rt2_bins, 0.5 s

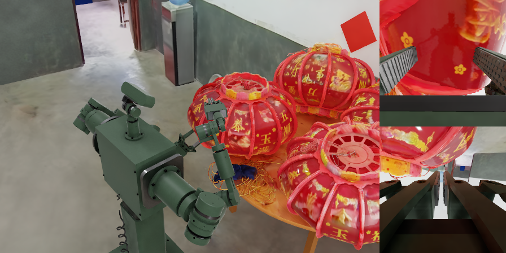R 571 132 413, 56 80 -23, -83 55 -12, 5. L 593 242 135, 78 -29 56, -52 20 83, 84. Base. Head 0 34. Camera -479 -972 1298, 53 64 -56, 77 -64 0

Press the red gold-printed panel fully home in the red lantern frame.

0 147 128 141 132 129 122 237 128 128 128 128 128 128 0 128 128 128 128 128
